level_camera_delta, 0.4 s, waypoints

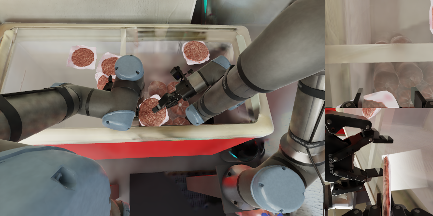R 27 709 261, -79 42 -45, 37 91 20, 11. L -56 741 280, 0 100 1, -5 -1 100, 70. Camera 722, 7 93 36, 100 -7 0

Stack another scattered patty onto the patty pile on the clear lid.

R505480505496500509500 L480475500500500500499
